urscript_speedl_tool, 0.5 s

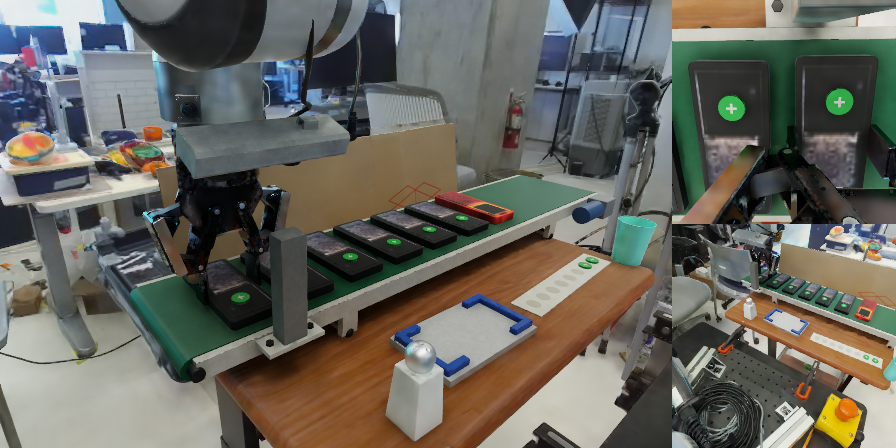R -107 228 399, 0 100 1, -78 1 -63, 53. Camera 295, 1 37 93, 100 -2 0

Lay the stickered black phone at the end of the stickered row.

speedl(in_tool([0.000, 0.000, 0.000, 0.00, 0.00, 0.00]), a=5)
rq_move(152)
